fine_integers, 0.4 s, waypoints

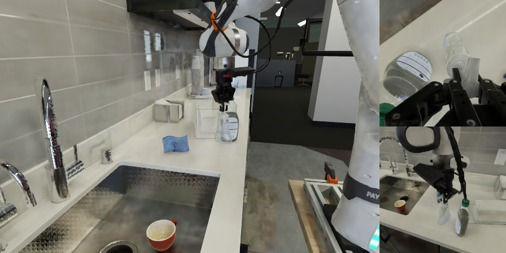R 384 -475 187, -3 0 -100, 57 82 -2, 19. Camera 287 548 427, 23 -93 -30, -97 -24 0
38415,-47478,18710,-9254,-29718,122,1883

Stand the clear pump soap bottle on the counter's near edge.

37305,-45779,16716,-8015,-30332,57,29
